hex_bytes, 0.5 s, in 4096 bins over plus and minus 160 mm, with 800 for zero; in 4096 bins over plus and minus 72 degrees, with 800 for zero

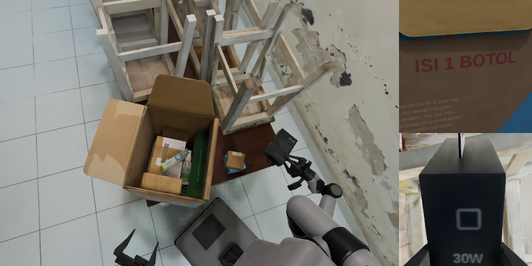R 473 862 248, -79 -5 61, 8 -100 2, 36. L -112 802 -69, 43 -10 90, 90 0 -43, 89. Base. Camera 1068, 9 92 38, 100 -9 0

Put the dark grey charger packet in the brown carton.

B60C6EB3A61BAA083AB8F80080080080080080002C800800800
